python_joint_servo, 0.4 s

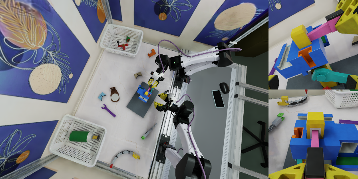R joints 15 63 30 3 -56 -26, 240 -95 177, 24 93 -29, 97 -25 1, 13. L joints -88 89 39 24 -72 -1, 172 -21 171, 96 -24 -14, -28 -87 -41, 70. Camera 293 115 847, 8 -22 -97, -95 -31 -1
right.servo_j([0.270, 1.103, 0.526, 0.056, -0.980, -0.460])
right.gripper.move(0.013)
left.servo_j([-1.539, 1.548, 0.676, 0.413, -1.264, -0.013])
left.gripper.move(0.070)

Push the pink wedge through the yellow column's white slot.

right.servo_j([0.312, 1.129, 0.529, 0.113, -0.939, -0.418])
right.gripper.move(0.000)
